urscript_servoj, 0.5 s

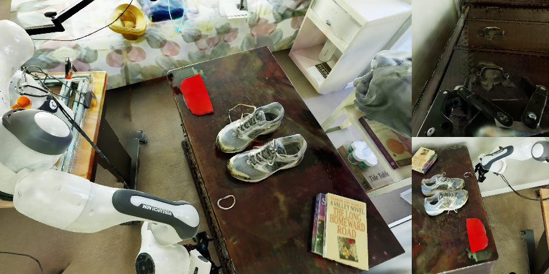R joints -63 84 28 -69 14 165 -94, 605 -482 -196, 57 5 -82, -27 95 -12, 89. Camera 568 -474 731, 2 46 -89, 100 -4 -1
servoj([-1.0949, 1.4639, 0.4968, -1.1974, 0.2432, 2.8866, -1.6355])
rq_move(0)

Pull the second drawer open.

servoj([-1.1087, 1.4574, 0.5030, -1.2172, 0.2409, 2.8893, -1.6469])
rq_move(1)
